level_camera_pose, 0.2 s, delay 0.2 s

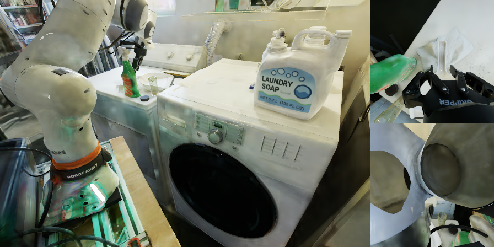R -335 333 1116, -44 90 3, 8 1 100, 58. Camera 429, -4 56 83, 100 7 0
R416583529456590503508501600058

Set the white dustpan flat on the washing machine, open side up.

R417584530458591503508500600058
